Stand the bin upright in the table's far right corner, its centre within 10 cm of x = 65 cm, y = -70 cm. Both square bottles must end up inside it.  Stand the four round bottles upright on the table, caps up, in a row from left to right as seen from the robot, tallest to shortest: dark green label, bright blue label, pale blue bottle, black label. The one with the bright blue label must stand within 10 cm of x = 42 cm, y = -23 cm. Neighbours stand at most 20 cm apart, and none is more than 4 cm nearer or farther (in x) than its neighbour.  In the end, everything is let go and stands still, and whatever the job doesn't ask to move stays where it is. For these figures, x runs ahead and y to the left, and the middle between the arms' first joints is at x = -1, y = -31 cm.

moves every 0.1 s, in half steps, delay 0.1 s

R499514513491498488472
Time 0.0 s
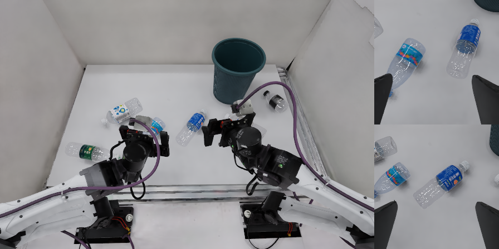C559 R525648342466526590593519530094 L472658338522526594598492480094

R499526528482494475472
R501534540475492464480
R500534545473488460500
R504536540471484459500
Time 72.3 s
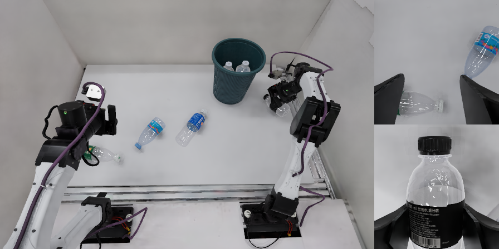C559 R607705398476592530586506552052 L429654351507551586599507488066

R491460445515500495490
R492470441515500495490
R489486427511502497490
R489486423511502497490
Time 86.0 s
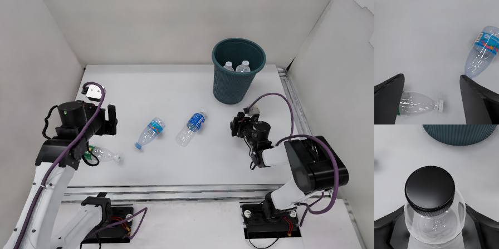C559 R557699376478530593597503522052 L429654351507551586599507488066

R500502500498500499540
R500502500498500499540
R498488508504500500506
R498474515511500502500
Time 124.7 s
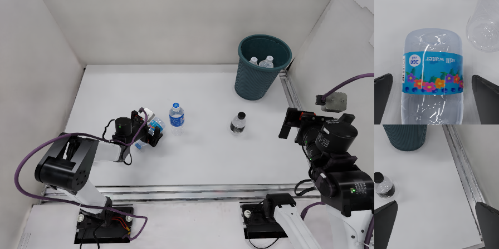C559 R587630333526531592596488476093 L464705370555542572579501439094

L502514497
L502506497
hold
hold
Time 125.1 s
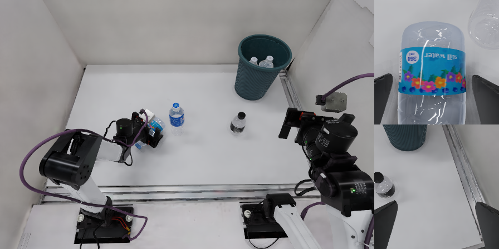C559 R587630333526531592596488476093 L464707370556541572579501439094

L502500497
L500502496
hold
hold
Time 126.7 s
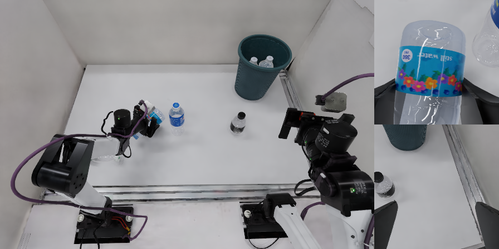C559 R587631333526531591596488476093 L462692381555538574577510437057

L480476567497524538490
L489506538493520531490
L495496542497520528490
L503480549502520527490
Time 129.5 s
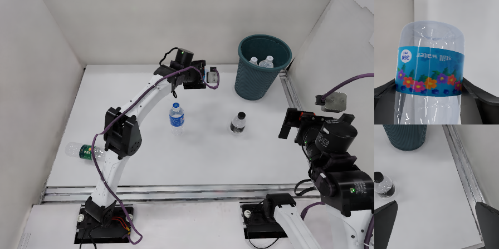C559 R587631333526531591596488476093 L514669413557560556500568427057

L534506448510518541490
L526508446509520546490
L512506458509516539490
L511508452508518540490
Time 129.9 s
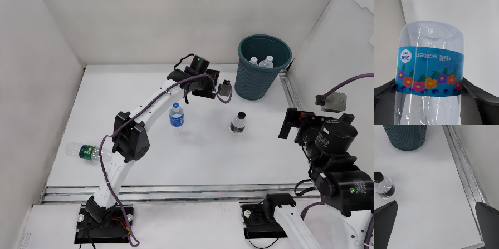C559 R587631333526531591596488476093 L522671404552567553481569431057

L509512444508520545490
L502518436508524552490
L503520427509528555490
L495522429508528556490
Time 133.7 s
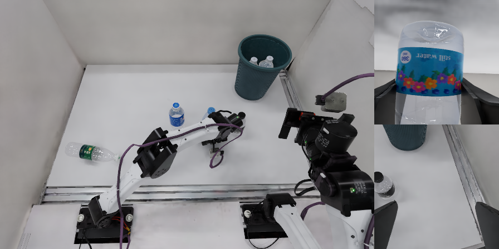C559 R587631333526531591596488476093 L523704374489586550403501477056

hold
hold
hold
hold
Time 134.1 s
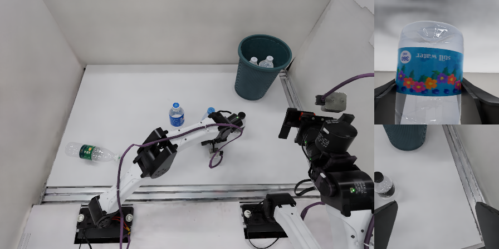C559 R587631333526531591596488476093 L522704374488586550403500477056

L503500499499500497539
L503500499499500497539
L503500499499500497536
hold
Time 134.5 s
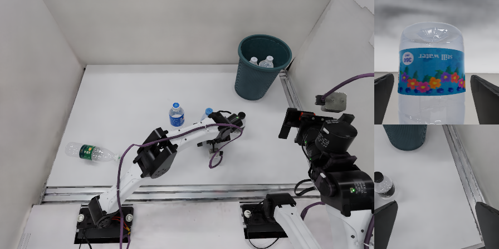C559 R587631333526531591596488476093 L522704374488586549403499477092

L503498502
L503498502
L503498502
L503482495
L505468489502500501500
L504452482
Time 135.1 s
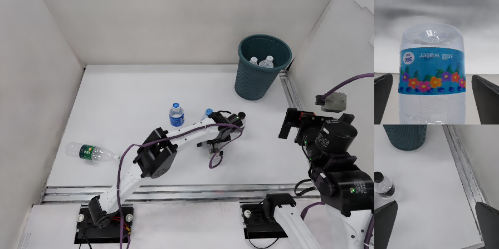C559 R587631333526531591596488476093 L522704374488586549403499477094

L507436476
L510428473
L505424473
L502418473504498498500
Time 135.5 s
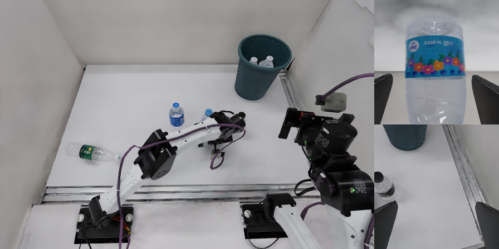C559 R587631333526531591596488476093 L523700371488587548402498479094

L500414477505496496500
L499408471505496496500
L499402467506496494500
L494406449503494495500
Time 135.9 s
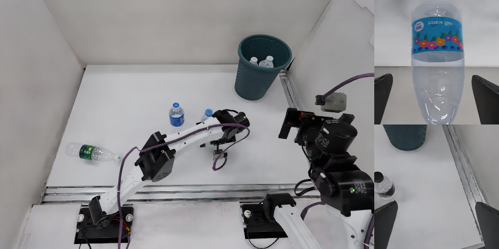C559 R587631333526531591596488476093 L525693367488587548402498479094

L486408435501492494500
L469418420497488493500
L458420413495484490500
L447430411493480489500
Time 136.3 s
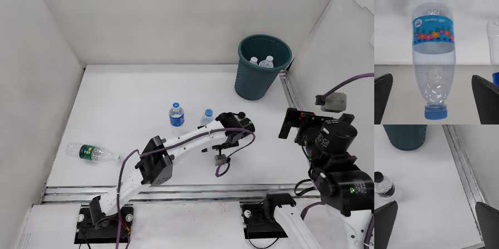C559 R587631333526531591596488476093 L524687358486588546403496478094

L432446423491476488500
L423464434490474489500
L415474440490472489500
L414472456492472486500
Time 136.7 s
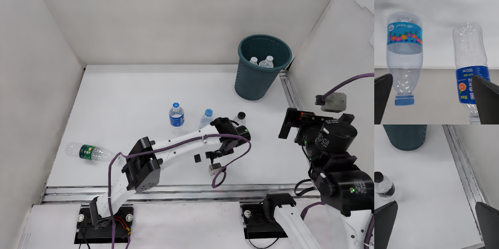C559 R587631333526531591596488476093 L512684345481591538405494468094

L414470473493470484500
L414470482494470482500
L438472494499476483500
L433478501498476485500
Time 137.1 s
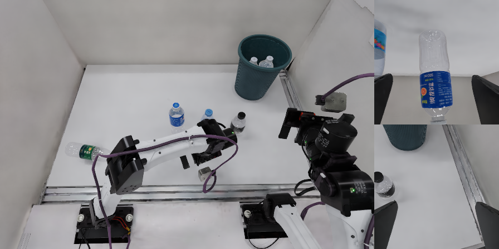C559 R587631333526531591596488476093 L499683341478593531410493457094

L432480503498476485500
L415484504495472485500
L436478505499478486500
L436478505499478486500
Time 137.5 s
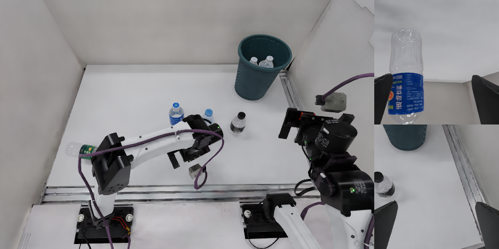C559 R587631333526531591596488476093 L487683342477594525415493448094

L434484504499478486500
L416490502497474486500
L433486506500478488500
L436486505501478487500
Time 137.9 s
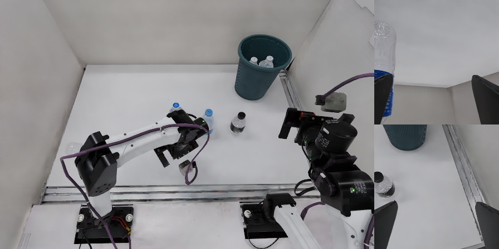C559 R587631333526531591596488476093 L475684342476595520421493439094

L435490502501480487500
L418498499498476487500
L434492504502480489500
L439492504503480488500
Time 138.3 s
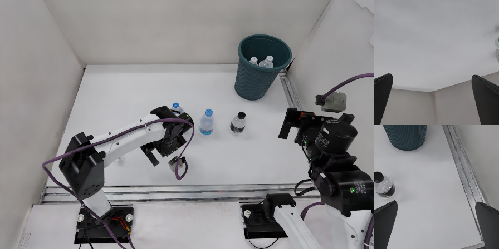C559 R587631333526531591596488476093 L465684342477596516427494432094

L438498502503482488500
L421504498500478488500
L436498501502482489500
L441498501504484490500
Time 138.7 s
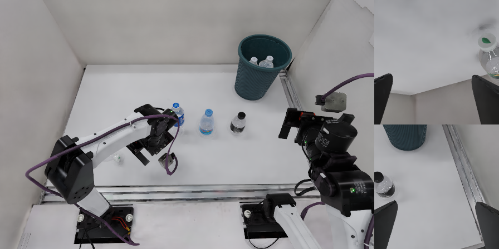C559 R587631333526531591596488476093 L452686342477597512437495422094

L440504498504484490500
L423510495501480491500
L437504499502484492500
L441502501502484492500
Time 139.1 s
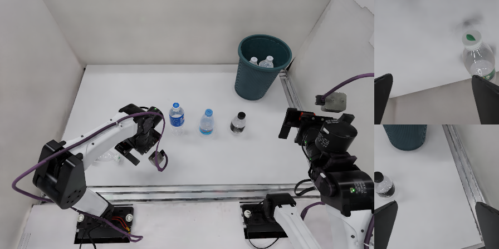C559 R587631333526531591596488476093 L440688341478597508447495416094

L440506498504484490500
L425512496504480490500
L439506495504484493500
L444506499505486491500
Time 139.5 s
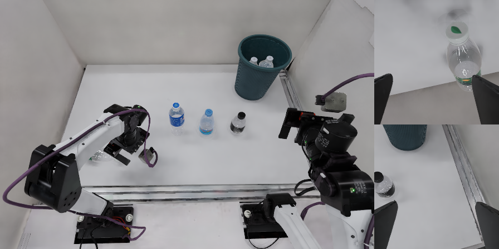C559 R587631333526531591596488476093 L431690340479598505455495411094

L442508499505484491500
L431512497505482491500
L446504500506486494500
L461502502506492494500
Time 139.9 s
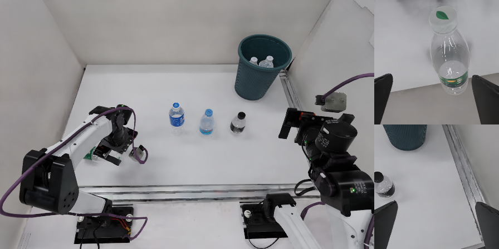C559 R587631333526531591596488476093 L419693339481598502467495406094

L468502502506494494500
L467504501506492494500
L466504498506492494500
L480498502508496495500
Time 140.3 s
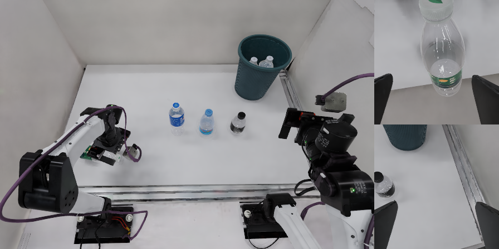C559 R587631333526531591596488476093 L413695339482598501472496404094

L485498502508498495500
L487498502507498497500
L486500501507496497500
L484500499507496497500
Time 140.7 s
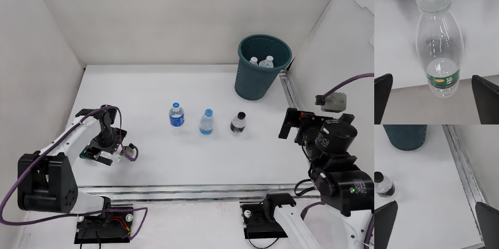C559 R587631333526531591596488476093 L411695339482598501473497404094

L484500499507496497500
L486498501507496497500
L492496502507498497500
L496494502507500497500
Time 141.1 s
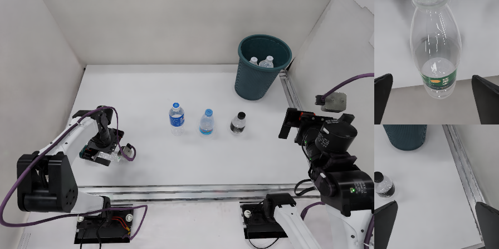C559 R587631333526531591596488476093 L409696338483598501476497403094

L499494502
L500494500
L502494501
L502492501
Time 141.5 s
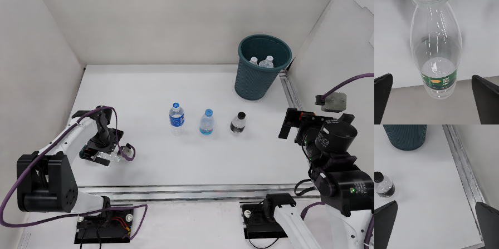C559 R587631333526531591596488476093 L408697338483599502476497403094

L502492501
L499496502
hold
hold
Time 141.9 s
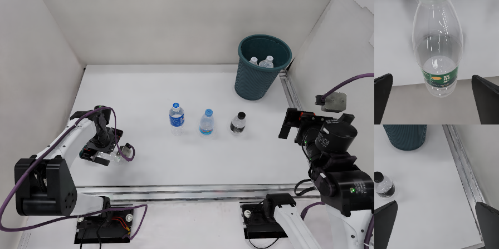C559 R587631333526531591596488476093 L408695338484599504476500403094

hold
hold
L478516498498494499500
L459528498498490499500
L454530498498490499500
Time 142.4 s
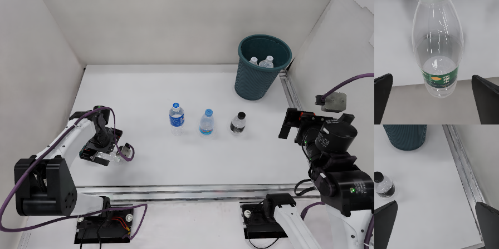C559 R587631333526531591596488476093 L406697338484599504479501402094

L471540501
L491542506
L500546507
L500540507
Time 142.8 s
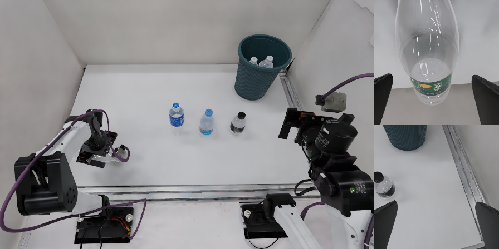C559 R587631333526531591596488476093 L402702337485599503481500402094

L499528509
L499524509
L499522506
L501526503
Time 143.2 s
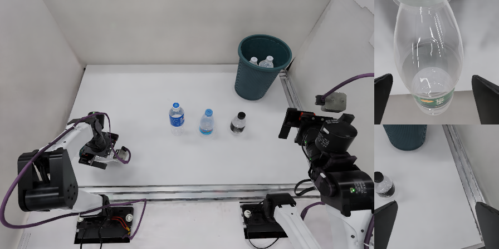C559 R587631333526531591596488476093 L402705338485599504480501402094

L500528500
L499526502
L499522502
L501514503
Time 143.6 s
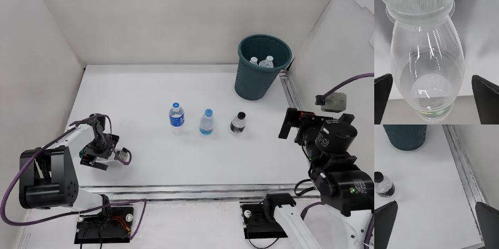C559 R587631333526531591596488476093 L402708338485599504480501402094

L499510502
L500508500
L500508500
L501508498
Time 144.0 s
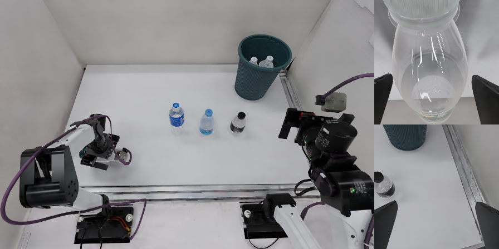C559 R587631333526531591596488476093 L402709338485599504480501402094

L501508498
L500504500
hold
hold
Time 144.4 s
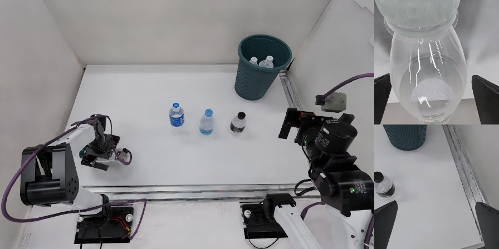C559 R587631333526531591596488476093 L402710338485599503480500402094

hold
L500500500500500500460
L500500500500500500460
L503470502501498498460
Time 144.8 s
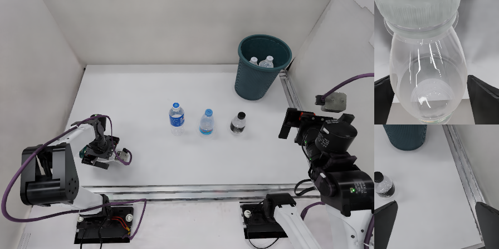C559 R587631333526531591596488476093 L402710338485599503480500402058

L504442505504498498460
L519428523515490491460
L530420542530484486460
L543432552537478478460
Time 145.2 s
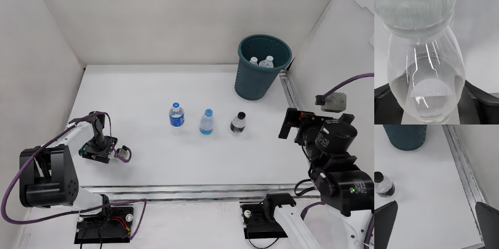C559 R587631333526531591596488476093 L403705340486599505482503402055

L551448555540474473490
L555456562542472470490
L557456571546472467490
L558450578550472465490
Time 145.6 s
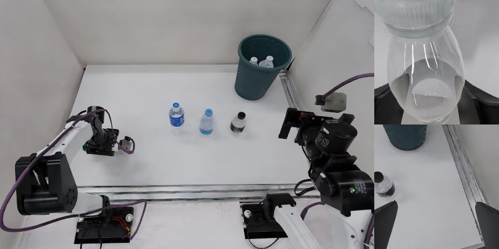C559 R587631333526531591596488476093 L409700345496598518494518402055

L559446579551472463490
L562442578552472462490
L564442575551472459490
L563440569548472457490
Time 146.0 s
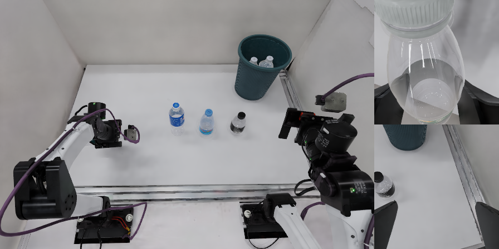C559 R587631333526531591596488476093 L416696354506593536509536407055

L562442564546472456490
L563440562543472454490
L564436560544474452490
L561432561543476449490
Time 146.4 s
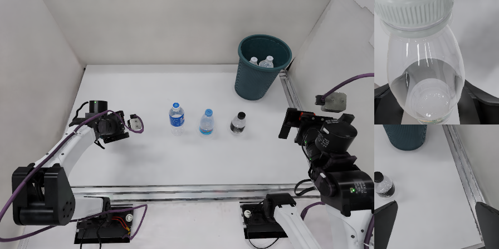C559 R587631333526531591596488476093 L424692361516584552528547416055

L560430563543476446490
L560428563541478445490
L559428565540480443490
L560426563538484441490
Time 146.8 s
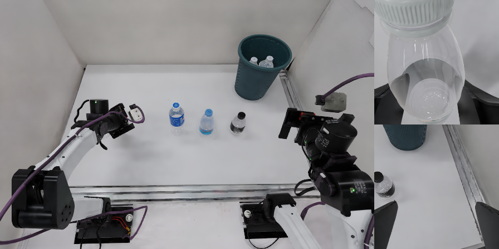C559 R587631333526531591596488476093 L432687368526570566550549429055

L559426560538486441490
L562428555535488439490
L564434549533490438490
L567438539530492436490
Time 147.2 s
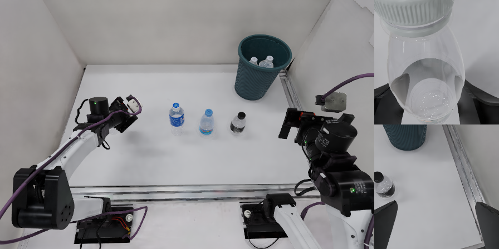C559 R587631333526531591596488476093 L437683374534557575565543438055

L570442531527494437490
L575444520524496435490
L577444512522498434490
L578448499519500434490
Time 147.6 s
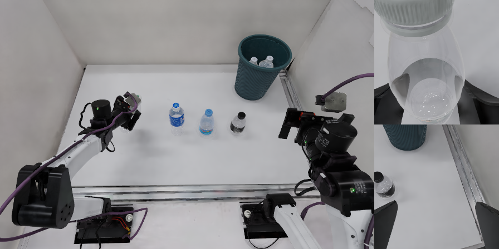C559 R587631333526531591596488476093 L445681375543542580578528444055

L576452491518502433490
L565466491517504445490
L547476496517504457490
L534480502520502468490
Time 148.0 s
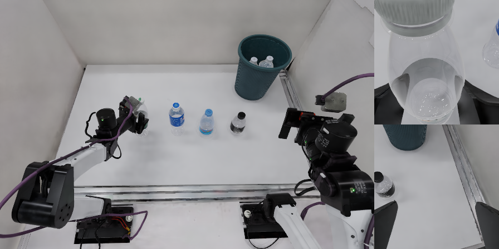C559 R587631333526531591596488476093 L455684372552529580583505445055

L527478505520502475490
L522484502516502482490
L519490500510504487490
L514498499506504490490
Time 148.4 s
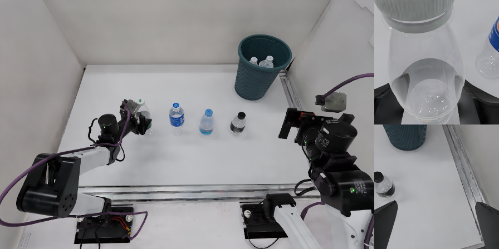C559 R587631333526531591596488476093 L457684373553520582584502445055

L513504498504504493490
L513508498503502495490
L510514495
L509514494
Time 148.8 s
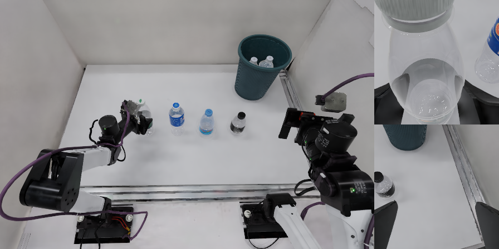C559 R587631333526531591596488476093 L457684374554517582583503445055

L507514493
L507514493
L505514491
L505514491
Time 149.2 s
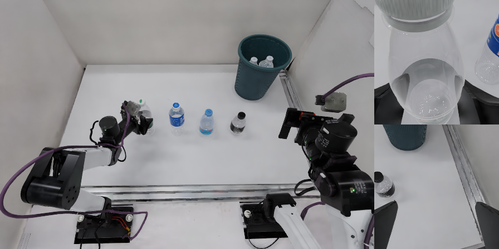C559 R587631333526531591596488476093 L458684374554515582583503444055

L504514493495500497490
L504514493495500497490
L504514493494502499490
L503514495494502499490
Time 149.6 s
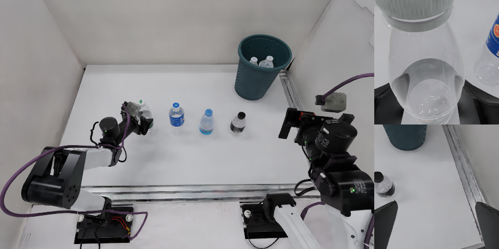C559 R587631333526531591596488476093 L458684373554514583583503445055

L503514495493502500490
L503512495493502500490
L503512495493502500540
L503512495493502500540
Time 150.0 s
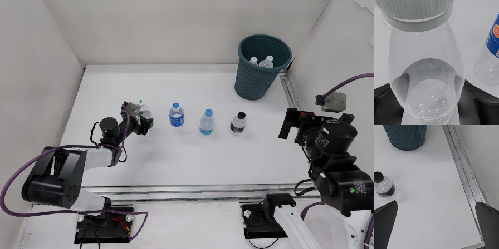C559 R587631333526531591596488476093 L458684373554514583583503445056

L502510497494502499538
L499476509510500499500
L496452518522498499500
L495450520523498500500
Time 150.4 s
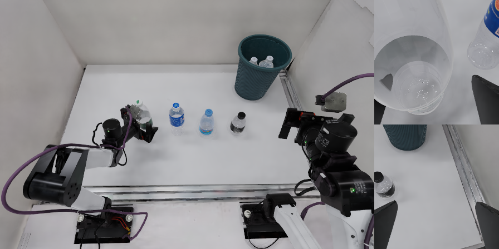C559 R587631333526531591596488476093 L459692370555525579583495444093

L496450521522498499500
L483430501524498499500
L471412482526498500500
L453400450521498501500
